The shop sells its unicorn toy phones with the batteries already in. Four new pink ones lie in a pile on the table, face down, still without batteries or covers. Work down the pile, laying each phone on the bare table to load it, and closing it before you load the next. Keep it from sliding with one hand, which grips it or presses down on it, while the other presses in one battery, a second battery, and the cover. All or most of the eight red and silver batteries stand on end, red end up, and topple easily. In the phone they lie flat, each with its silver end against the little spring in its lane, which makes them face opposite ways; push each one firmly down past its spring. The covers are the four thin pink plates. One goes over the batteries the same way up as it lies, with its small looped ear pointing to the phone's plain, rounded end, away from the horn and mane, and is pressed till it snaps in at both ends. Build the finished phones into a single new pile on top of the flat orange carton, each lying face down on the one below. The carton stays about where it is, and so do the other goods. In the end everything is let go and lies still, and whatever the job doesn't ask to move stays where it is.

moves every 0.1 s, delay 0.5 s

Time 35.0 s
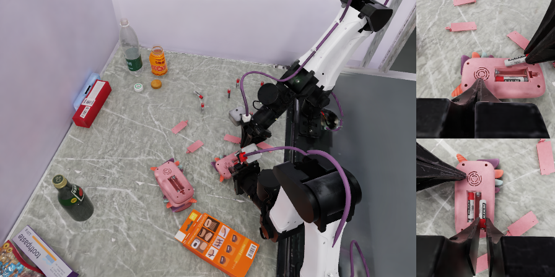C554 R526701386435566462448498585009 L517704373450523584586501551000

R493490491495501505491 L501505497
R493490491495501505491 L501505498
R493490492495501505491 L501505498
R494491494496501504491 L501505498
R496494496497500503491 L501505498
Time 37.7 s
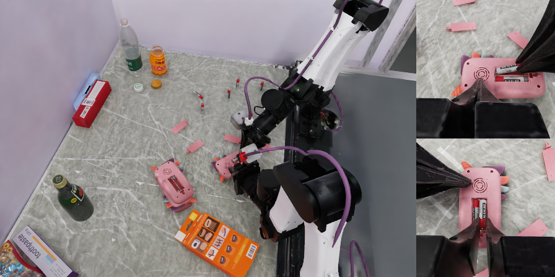C554 R525703382431560459449499586009 L517704373450523584586501551000

L501505498
L501505498
L501505497
L501505497
L501505498
R500499499500500500514 L501505497
R500499499500500500507 L501505497
R500499499500500500506 L501505498
L501505498
L501505498
L501505498
L501505498
R506507504504500494500 L501505498
R511514509508500487500 L501505498
R514516511514500478500 L501505498
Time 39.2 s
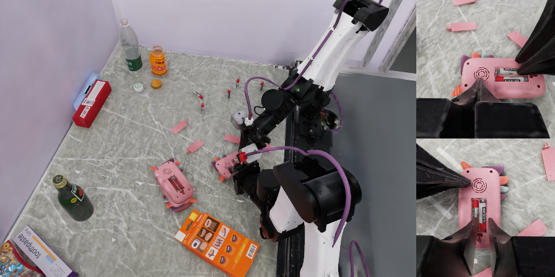C554 R525703382431560460449499586017 L517704373450523584586501551000

R517518513517500472500 L501505498
R517515511519499467500 L501505498
R519514513520500464500 L501505498
R518511514521500463500 L501505498
R519508513521500462500 L501505498
R517506512520500464500 L501505498
